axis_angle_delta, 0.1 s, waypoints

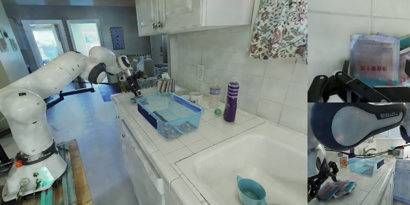R 645 365 25, 11 -46 -88, -9 -89 45, 88. Camera 156 -695 438, 47 79 -38, 84 -53 -7

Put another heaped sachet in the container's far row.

rotation: 0.56 0.37 -0.74 0.2; gripper: 5.6
